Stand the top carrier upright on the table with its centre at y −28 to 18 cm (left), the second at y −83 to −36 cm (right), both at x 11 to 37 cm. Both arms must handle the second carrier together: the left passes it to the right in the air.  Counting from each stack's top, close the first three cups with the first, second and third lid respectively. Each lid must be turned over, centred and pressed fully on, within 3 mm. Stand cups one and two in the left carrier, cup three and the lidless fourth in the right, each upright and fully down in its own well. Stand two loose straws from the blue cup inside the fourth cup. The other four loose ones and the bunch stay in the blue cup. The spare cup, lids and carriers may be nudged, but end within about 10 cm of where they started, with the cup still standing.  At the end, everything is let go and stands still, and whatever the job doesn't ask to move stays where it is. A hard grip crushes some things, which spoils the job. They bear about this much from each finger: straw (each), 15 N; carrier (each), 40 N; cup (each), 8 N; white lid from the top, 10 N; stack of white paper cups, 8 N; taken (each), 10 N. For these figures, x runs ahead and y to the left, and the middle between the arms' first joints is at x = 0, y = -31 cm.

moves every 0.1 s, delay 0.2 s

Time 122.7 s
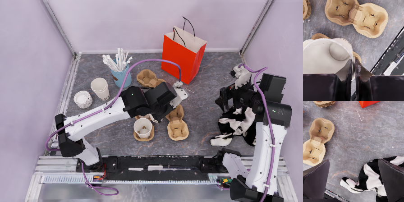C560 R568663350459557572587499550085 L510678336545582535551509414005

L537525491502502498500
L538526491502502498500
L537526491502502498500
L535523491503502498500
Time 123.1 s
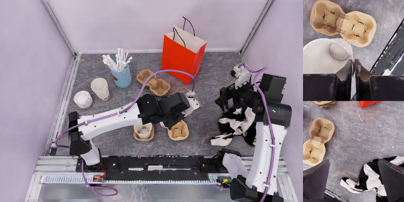C560 R568663350459557572587499550085 L521686331546582533545510411005

L529515494503501497500
L524510497503500496500
L521507499503500496500
L519505500503499495500
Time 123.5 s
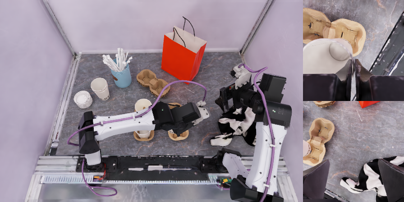C560 R568663350459557572587499550085 L529694327546584530540511409005

L518505500503499496500
L516504500503499496500
L513503501503499497500
L512501501503499497500
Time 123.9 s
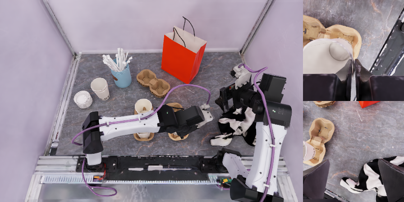C560 R568663350459557572587499550085 L533697326547583529539510408005

L510502502503499497500
L510503502503499497500
L509502502503498497500
L507502502503498497500
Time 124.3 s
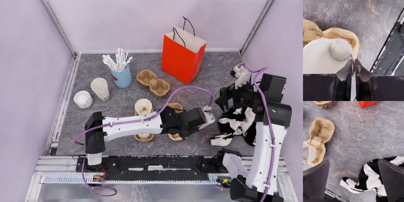C560 R568663350459557572587499550085 L535699325548583529538510408005

L505502502503498498500
L503502503502498498500
L502502503502498498500
L502502502502498499500
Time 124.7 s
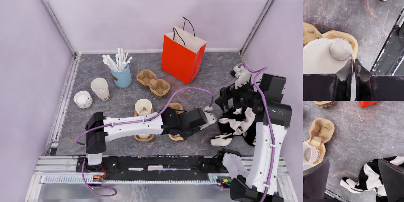C560 R568663350459557572587499550085 L537699325549582530538511408005

L501502503502498499500
L501503502
L501503502
L500504501
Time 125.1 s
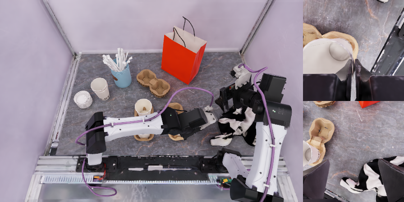C560 R568663350459557572587499550085 L537699325549582530538511408005

L499503500
L499502500
hold
hold
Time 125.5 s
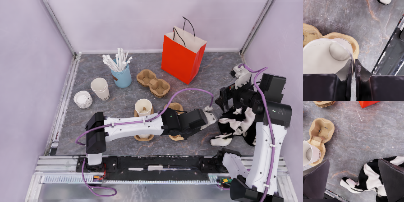C560 R568663350459557572587499550085 L537700326549581532540512409005

hold
L498502500
L496503501
L493508502
L491510504
L493510504501500498500
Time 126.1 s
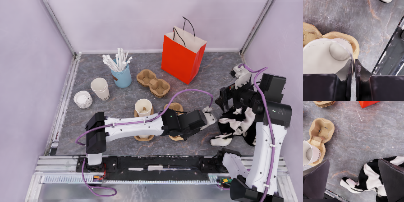C560 R568663350459557572587499550085 L537702326548582532540512409005

L497504504501500497500
L501495505502500495500
L503491505502500494500
L502492505502500494500
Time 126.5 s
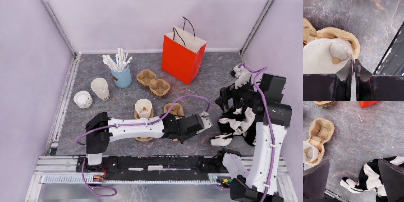C560 R568663350459557572587499550085 L534710325545584531539513409005

L501494505502500495500
L500493504501500496500
L499495504
L498497504
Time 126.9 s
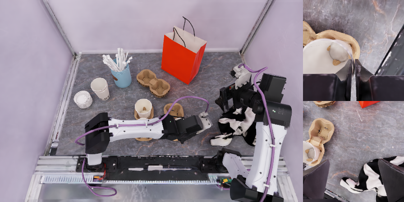C560 R568663350459557572587499550085 L535711325547582532540513409005

L497498503
L497498503
L497498503
L496498503
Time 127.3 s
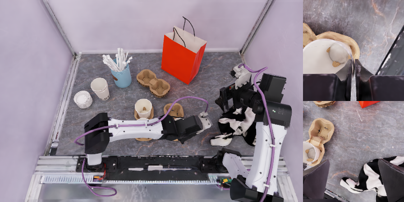C560 R568663350459557572587499550085 L535711326549581533540512409005

L496498503
L496498503
L496498503
L496498503
L496498503
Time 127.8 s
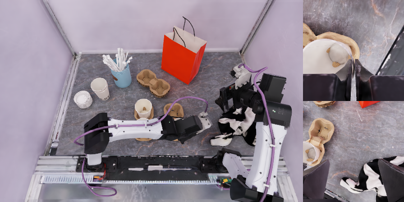C560 R568663350459557572587499550085 L536711326550581533540512409005

L497499502
L497499501
L498499499
L499499498
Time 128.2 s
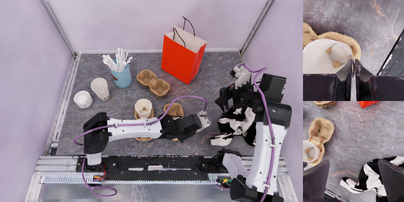C560 R568663350459557572587499550085 L535711327550580533541512410005

L499499498
L499499498
L499499498
L499499498
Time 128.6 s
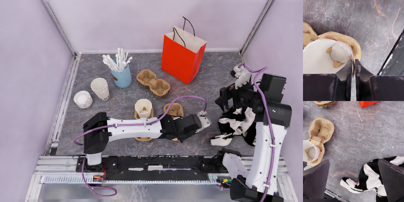C560 R568663350459557572587499550085 L535711327549580533541512409005

hold
hold
hold
L501499499
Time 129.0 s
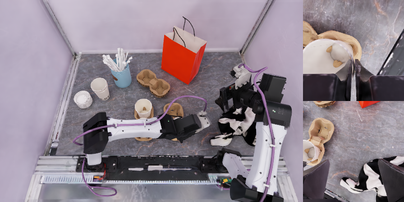C560 R568663350459557572587499550085 L534711327549581533540512409005

L502499499
L502499499
L502499498
L502499498
L502499497
L502499497
L502499495
L502498495
L502498495
L502498496
L502498497
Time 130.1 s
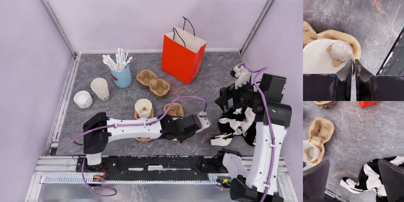C560 R568663350459557572587499550085 L534711326549581532540513409005

L502498498
L502498498
L502498500
L502498501
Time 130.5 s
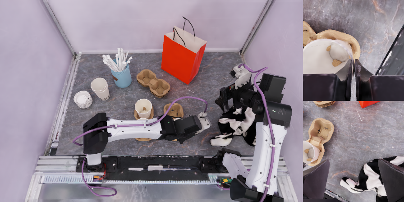C560 R568663350459557572587499550085 L534711325548581532539513409005

L502498501
L502498501
L502498501
L502498501
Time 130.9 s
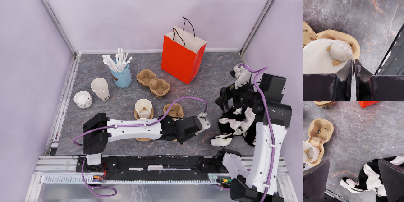C560 R568663350459557572587499550085 L534711325548581532540512409005

L502498501
L502498501
L502498501
L502498501
L502498501500500499516
L502499501500500499516
L502499501500500499513
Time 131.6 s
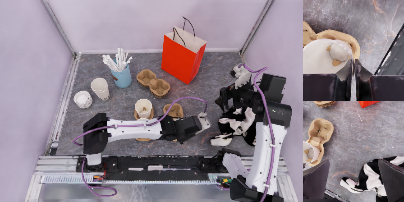C560 R568663350459557572587499550085 L534711325548581532540512409006

L502498501
L501499501
L501499501
hold
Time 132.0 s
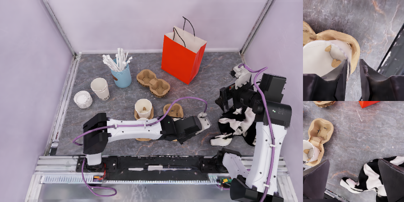C560 R568663350459557572587499550085 L534711325549581532540512409020

hold
L501494500
L501489500
L500476500
L498467499
L492468500
L486473501499499503500
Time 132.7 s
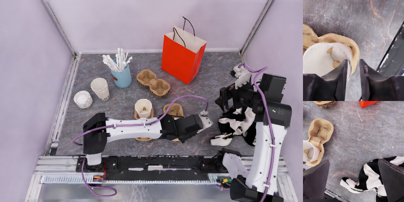C560 R568663350459557572587499550085 L536707326551580533541512409020

L471486508498496504500
L459496514497492505500
L463503514497492505500
L458508517497491505500
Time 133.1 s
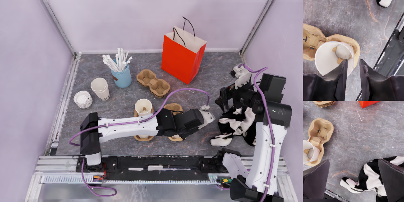C560 R568663350459557572587499550085 L535696326553578534542511410020

L458512517497491505500
L455516518497490506500
L453512521497489504500
L454509521497489503500
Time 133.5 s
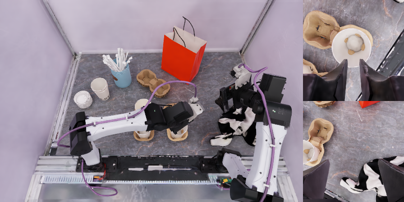C560 R568663350459557572587499550085 L525694332550578538550510414020

L455510519497489503500
L455510519496489503500
L455512519496489504500
L456514517495490504500
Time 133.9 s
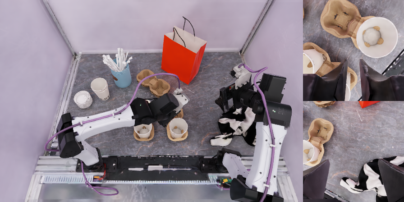C560 R568663350459557572587499550085 L512692340547577544560508421020

L455515517495490504500
L454515516494491504500
L456515514494491504500
L455515514494492504500
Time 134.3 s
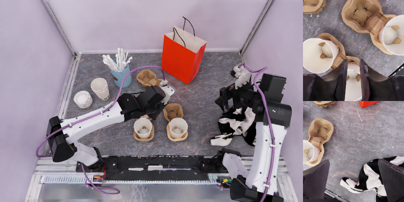C560 R568663350459557572587499550085 L501691348542576549570507429020

L456517514494492504500
L457518513494493505500
L457518513494493505500
L457517513494494505500
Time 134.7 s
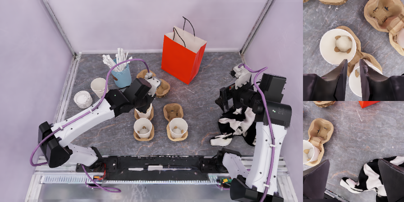C560 R568663350459557572587499550085 L488690356537576554579504439020

L458518512493495504500
L458518513493494504500
L458519512493494504500
L461519511493495503500
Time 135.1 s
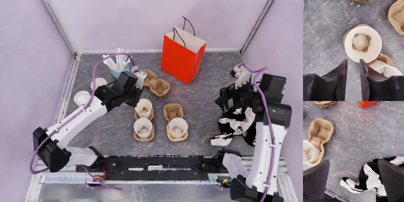C560 R568663350459557572587499550085 L475689363531576557586503450020

L460520511493495503500
L460519512493495502500
L463519511493496502500
L463519512493495502500
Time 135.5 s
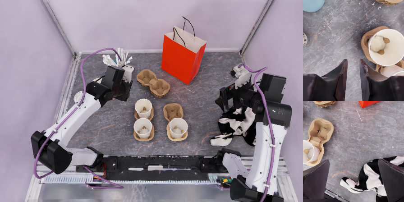C560 R568663350459557572587499550085 L463690370525576560592502460020

L464519513493495501500
L466519514493495501500
L465520517492495500500
L466518520493495500500
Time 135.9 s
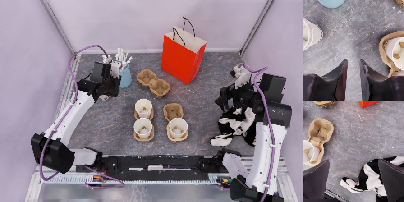C560 R568663350459557572587499550085 L449690375518577561596501471020

L468514521494496499500
L467512522496495499500
L467512523496495498500
L468513523496495498500
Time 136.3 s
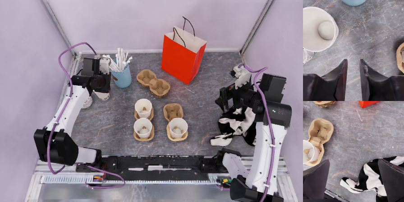C560 R568663350459557572587499550085 L437693381512579560598499482020

L467513525496495498500
L468513524497495498500
L470512523497495498500
L479512517497497498500
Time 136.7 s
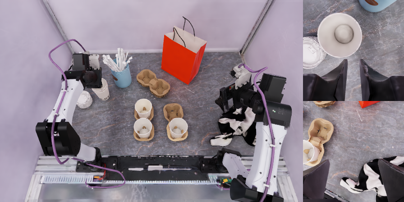C560 R568663350459557572587499550085 L425694388506580560600498492020

L484512515497499498500
L487513513497500498500
L486513512497499498500
L487514511497499498500
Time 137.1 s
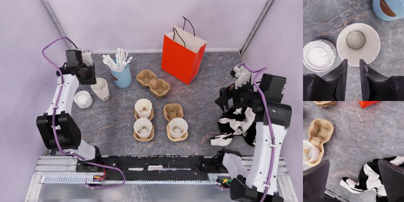C560 R568663350459557572587499550085 L418694393503580560600497500020

L490514510497500498500
L492513509497501498500
L493513509497501498500
L493514508497501498500
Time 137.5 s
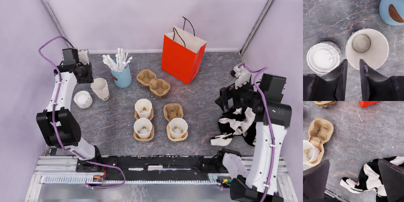C560 R568663350459557572587499550085 L413695395501580560600497504020

L494515507497501498500
L495515507497501499500
L497514506497502499500
L499513505498502499500
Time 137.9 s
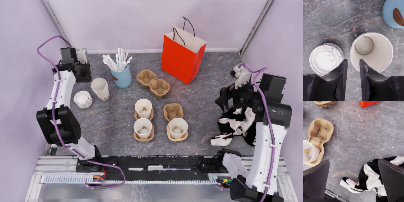C560 R568663350459557572587499550085 L411695396500581559600496505020

L499512504498502499500
L499512504497502499500
L500513503497502499500
L499513502497502499500
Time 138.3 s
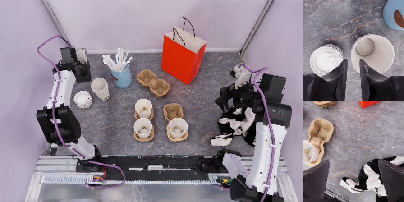C560 R568663350459557572587499550085 L411695397500580560600496506020

L500512501497502499500
L500508501498502499500
L501504500
hold
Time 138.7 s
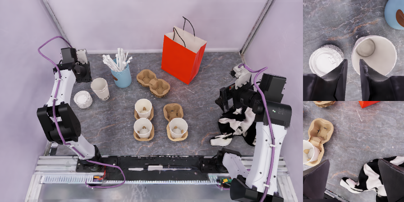C560 R568663350459557572587499550085 L410698398501581558600496505020

hold
hold
hold
L500503499
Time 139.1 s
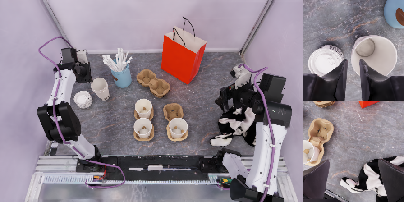C560 R568663350459557572587499550085 L411699398502582558600495504020

L499506499
L499512498
L499517496
L500521494
L500516495
L500512498
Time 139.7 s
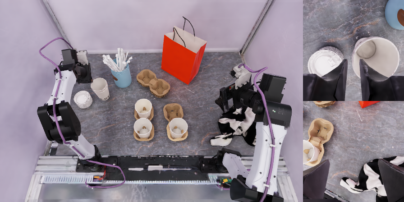C560 R568663350459557572587499550085 L410701398502582558600495504020

L500511498
L500513498
L501514496
L501512496
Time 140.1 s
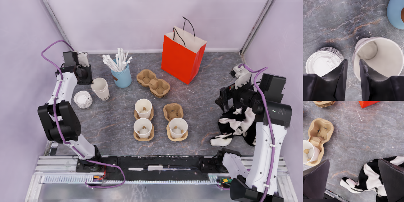C560 R568663350459557572587499550085 L410704398502581558600495504020

L501510497
L501508496
L501507497
L501507496
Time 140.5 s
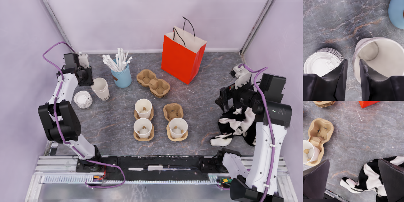C560 R568663350459557572587499550085 L410706398502581559600495504020

L501508495
L501508495
L501507495
L500504497
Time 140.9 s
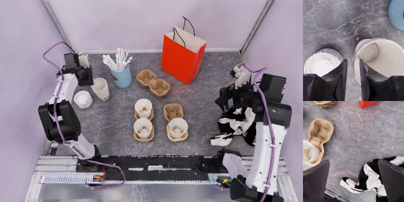C560 R568663350459557572587499550085 L410706398502581559600495504020

hold
hold
hold
hold
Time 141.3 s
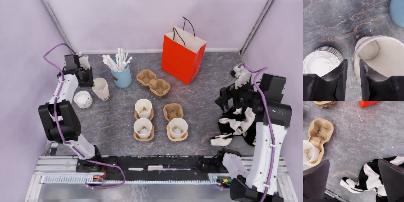C560 R568663350459557572587499550085 L410708397502582557600495504020

L500499500500500500486
L500499500500500500486
L500499500500500500491
hold
hold
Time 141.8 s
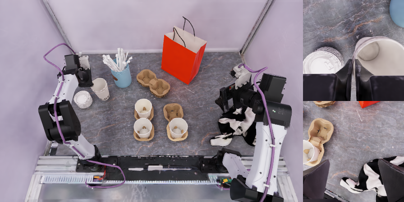C560 R568663350459557572587499550085 L410708397502582558600495504005

hold
L500498500
L500496500
L500490499
L500485499
L500477499
L500470500
L500462501
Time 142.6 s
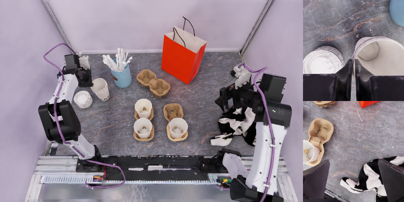C560 R568663350459557572587499550085 L410707397502582557600495504005

L500459499
L501452497
L501449495
L501449493
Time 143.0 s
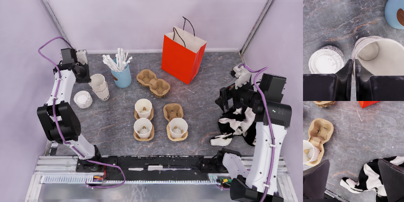C560 R568663350459557572587499550085 L410697398502581558600495504005

L502454492497500499500
L502470491495500499500
L503484491494500499500
L503496490493500499500
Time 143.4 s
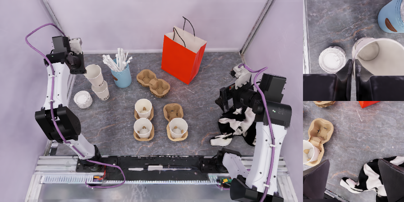C560 R568663350459557572587499550085 L410679399501578562600496504005

L502500492495500499500
L502499495497500499500
L501498498
L501497499
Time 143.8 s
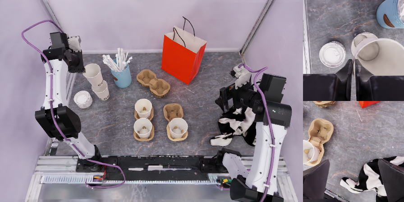C560 R568663350459557572587499550085 L410677397502581558600495504005

L501497500
L501497500
L501498501
hold
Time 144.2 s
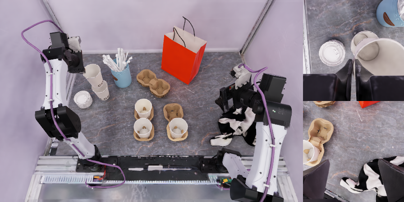C560 R568663350459557572587499550085 L410677397502582558600495504005

hold
hold
hold
hold
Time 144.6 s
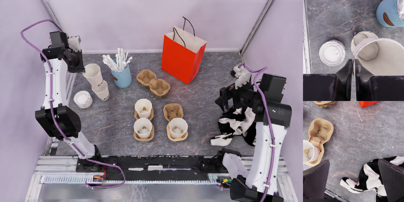C560 R568663350459557572587499550085 L410677397502582557600495504005

L507496497500502500500
L513492494500504500500
L525486489500507500500
L535480485500510500500
L539477482500511500500
L540473479501512500500
L539472476501512500500
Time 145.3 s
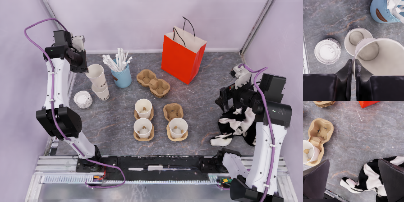C560 R568663350459557572587499550085 L416675395506583556600495498005

L539471474501512500500
L541472474501512500500
L541475473501512500500
L539479474500512500500
